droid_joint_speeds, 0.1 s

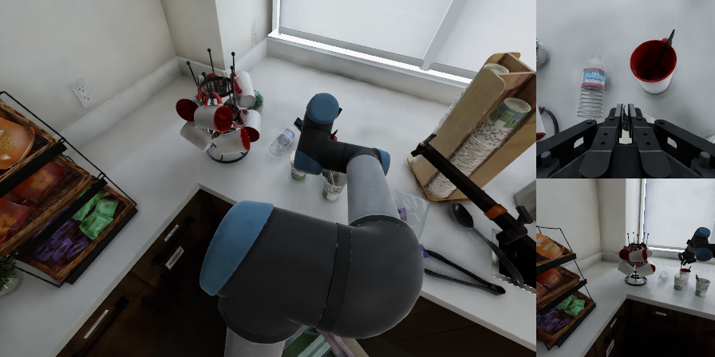R joints -226 -62 88 -150 -83 19, 647 -445 204, 46 -31 -83, -82 -50 -27, 7. Camera 147 4 817, 52 -30 -80, -49 -87 0

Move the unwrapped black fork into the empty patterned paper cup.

[0.00, 0.00, 0.00, 0.00, 0.00, 0.00, 1.00]
